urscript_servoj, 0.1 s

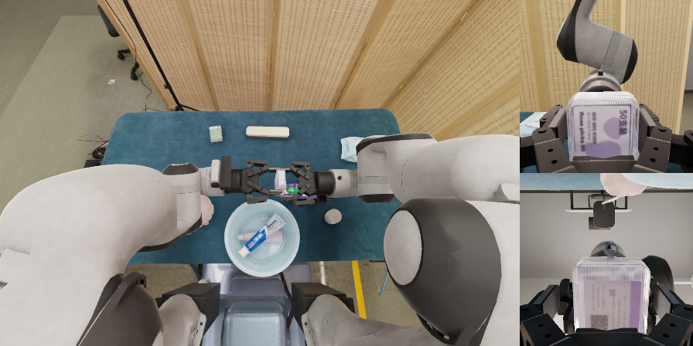R joints 11 19 -25 -142 80 78 -26, 404 -88 207, -1 100 0, -100 -1 0, 82. L joints -61 16 51 -146 -106 84 109, 401 -72 241, 1 -100 0, -100 -1 0, 59. Camera 189 -21 803, 39 0 -92, 0 -100 0
servoj([0.1921, 0.3329, -0.4332, -2.4726, 1.4040, 1.3607, -0.4507]) # right
rq_move(10) # right
servoj([-1.0721, 0.2786, 0.8897, -2.5536, -1.8541, 1.4633, 1.9056]) # left
rq_move(79) # left

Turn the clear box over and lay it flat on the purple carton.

servoj([0.1677, 0.3367, -0.4557, -2.4611, 1.3593, 1.3497, -0.4519]) # right
rq_move(3) # right
servoj([-1.0706, 0.2730, 0.8946, -2.5546, -1.8489, 1.4635, 1.9041]) # left
rq_move(199) # left
